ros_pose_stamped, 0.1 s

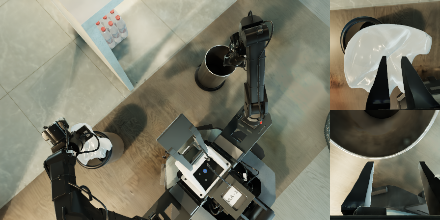R 197 -508 372, 3 -3 -100, -82 -58 -1, 49. L 450 239 594, 39 -6 -92, -16 -99 0, 14. Camera 183 26 1405, 10 -11 -99, -73 -68 0
right_pose: {position: {x: 0.1968, y: -0.5078, z: 0.3722}, orientation: {x: 0.888, y: -0.460, z: 0.019, w: 0.005}}
right_gripper: {position: 0.0491}
left_pose: {position: {x: 0.4504, y: 0.2394, z: 0.5941}, orientation: {x: 0.977, y: -0.077, z: 0.200, w: 0.016}}
left_gripper: {position: 0.0140}

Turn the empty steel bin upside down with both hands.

right_pose: {position: {x: 0.1894, y: -0.5339, z: 0.3700}, orientation: {x: 0.878, y: -0.479, z: 0.016, w: 0.008}}
right_gripper: {position: 0.0496}
left_pose: {position: {x: 0.4603, y: 0.2642, z: 0.5934}, orientation: {x: 0.978, y: -0.060, z: 0.198, w: 0.011}}
left_gripper: {position: 0.0000}
